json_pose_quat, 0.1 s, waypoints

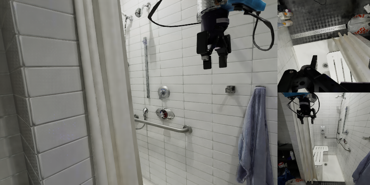R 368 25 897, -2 -2 -100, -13 99 -2, 87. Camera 80 436 895, 89 -43 -12, -44 -89 -7
{"arm": {"position": [0.368, 0.025, 0.897], "rotation": [0.010, 0.065, -0.998, 0.010], "gripper": 0.087}}

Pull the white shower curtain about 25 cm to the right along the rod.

{"arm": {"position": [0.375, 0.032, 0.898], "gripper": 0.082}}
